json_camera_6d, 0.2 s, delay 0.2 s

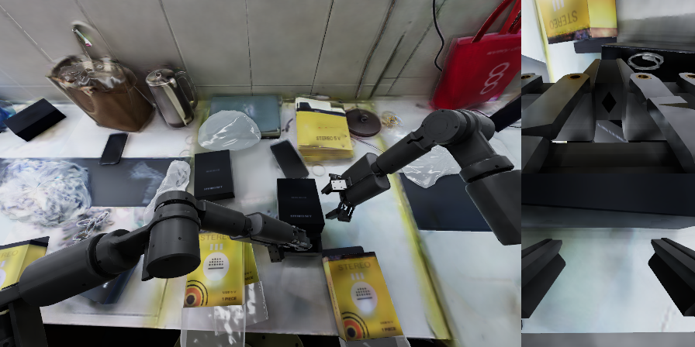R 202 94 613, -31 51 80, 1 -84 54, 68. L 107 176 512, 69 37 62, -72 32 61, 0. Camera 635, -3 -49 -87
{"right": {"position": [0.202, 0.094, 0.613], "rotation": [-0.951, -0.177, -0.254, 0.013, -0.843, 0.538], "gripper": 0.068}, "left": {"position": [0.107, 0.176, 0.512], "rotation": [-0.029, 0.874, -0.485, -0.724, 0.316, 0.613], "gripper": 0.000}}

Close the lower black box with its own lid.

{"right": {"position": [0.202, 0.094, 0.613], "rotation": [-0.951, -0.177, -0.253, 0.013, -0.842, 0.539], "gripper": 0.070}, "left": {"position": [0.105, 0.168, 0.507], "rotation": [0.014, 0.860, -0.510, -0.725, 0.360, 0.588], "gripper": 0.000}}
